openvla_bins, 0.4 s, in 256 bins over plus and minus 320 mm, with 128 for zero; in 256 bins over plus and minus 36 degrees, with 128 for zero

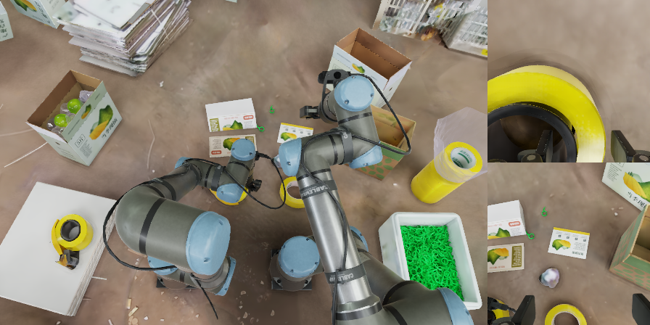R 236 -139 1027, 2 1 100, 100 1 -2, 87. L -4 104 1331, 0 46 89, 97 21 -11, 54. Camera 1269, -1 -46 -89

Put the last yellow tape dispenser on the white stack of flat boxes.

128 128 128 128 128 128 255 128 128 128 128 128 128 145
